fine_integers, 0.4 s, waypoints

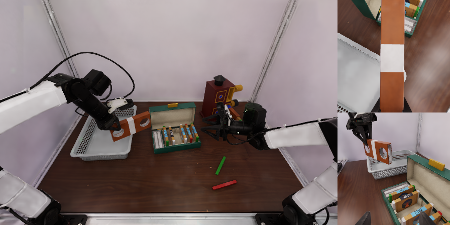R 307 -141 196, 25 96 -11, 97 -26 -3, 55. L 281 214 214, 25 -34 -91, -85 -53 -3, 21. Camera -176 10 659, 77 0 -63, 0 -100 0
30721,-14125,19635,-14971,-11158,-13103,5487,28078,21380,21437,25348,-14128,5790,2090

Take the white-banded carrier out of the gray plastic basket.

28538,-7772,20670,-12635,-12707,-11255,5482,25398,17527,20911,22669,-17157,5091,0
